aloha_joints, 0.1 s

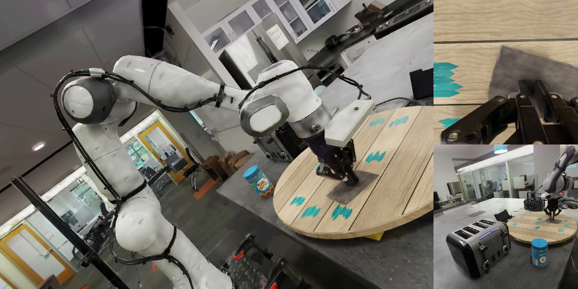R joints -6 11 -23 -134 11 144 -132, 454 -239 71, 2 4 -100, -100 -6 -2, 15. Camera 112 -680 432, 27 95 -15, 72 -30 -62
[-0.096, 0.192, -0.395, -2.345, 0.198, 2.517, -2.303, 0.17]

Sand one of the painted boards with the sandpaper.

[-0.101, 0.133, -0.428, -2.429, 0.152, 2.526, -2.264, 0.16]
